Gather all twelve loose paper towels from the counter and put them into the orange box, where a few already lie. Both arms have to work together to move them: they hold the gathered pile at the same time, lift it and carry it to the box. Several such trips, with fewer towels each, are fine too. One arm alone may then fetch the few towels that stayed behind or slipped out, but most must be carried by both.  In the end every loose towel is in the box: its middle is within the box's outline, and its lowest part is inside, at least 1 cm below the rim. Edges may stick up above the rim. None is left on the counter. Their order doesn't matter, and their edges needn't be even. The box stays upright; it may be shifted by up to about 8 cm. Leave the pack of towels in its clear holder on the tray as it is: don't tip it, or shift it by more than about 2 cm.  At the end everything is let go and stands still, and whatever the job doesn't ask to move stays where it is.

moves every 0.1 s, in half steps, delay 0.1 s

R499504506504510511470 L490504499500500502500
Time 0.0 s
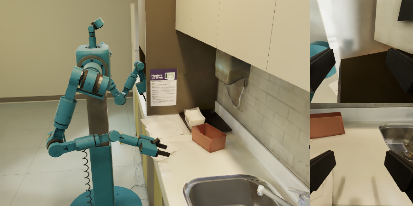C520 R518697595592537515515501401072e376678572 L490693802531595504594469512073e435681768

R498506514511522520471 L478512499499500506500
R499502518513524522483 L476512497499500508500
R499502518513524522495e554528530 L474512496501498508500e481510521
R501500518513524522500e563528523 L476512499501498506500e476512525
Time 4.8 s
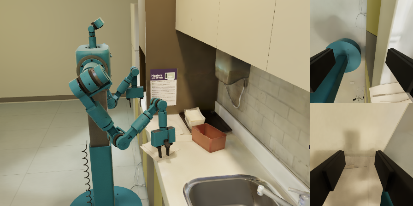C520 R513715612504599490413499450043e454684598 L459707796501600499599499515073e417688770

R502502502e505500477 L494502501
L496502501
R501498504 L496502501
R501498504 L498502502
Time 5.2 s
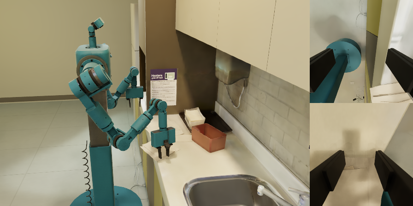C520 R514715612504599490413499450043e455684596 L458707796501600499599499515073e417688770

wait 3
R500502502
R499502504
R499502504
R500504502
R499504504e500500484
R499504504e503500482
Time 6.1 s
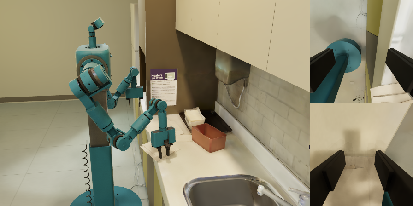C520 R513716613505599490414499450043e455684595 L458707796501600499599499515073e416688770

hold
R498504502
R498504502
R500504502
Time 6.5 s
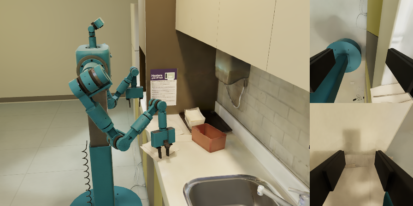C520 R513716613505599490414499450043e455684594 L458707796501600499599499515073e416688770

R500504502
R500504502e500500486
Re502500484
R500504498
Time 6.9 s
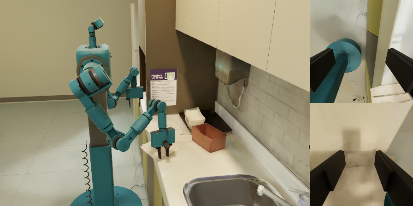C520 R513717614504599490413499450043e455684593 L458707796501600499599499515073e416688770

R500506500
R500504500
R500504500
R500504500
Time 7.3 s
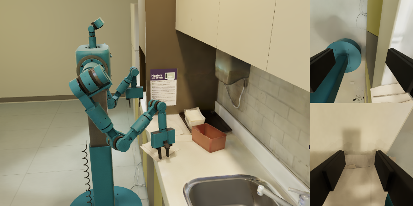C520 R513718614505599490414499450043e455684592 L458707796501600499599499515073e416688770

R500504502
R500506500
R498506500e500500486
R498504500e500500486
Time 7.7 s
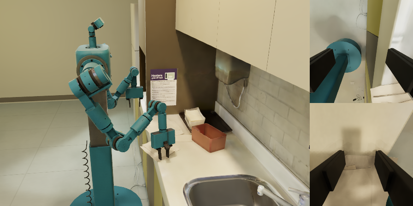C520 R513719614505599490413499450043e455684592 L458707796501600499599499515073e416688770

R500504498
R500504500
R500504500
R500506500
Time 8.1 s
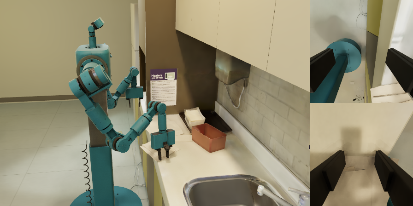C520 R513720614505599490413499450043e455684590 L458707796501600499599499515073e416688770

R500506500
hold
R500504500
R500504502
